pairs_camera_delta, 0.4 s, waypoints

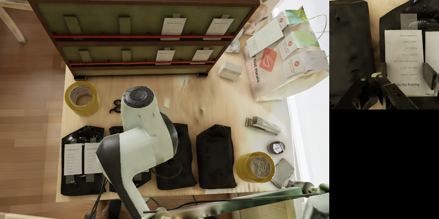R -84 152 804, -8 53 85, -99 1 -10, 56. Camera 899, 13 -26 -96

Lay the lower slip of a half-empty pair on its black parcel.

position x=-1 y=+1 z=+11 rotation rx=-3.6 ry=-1.7 rz=-0.6 grip=-13
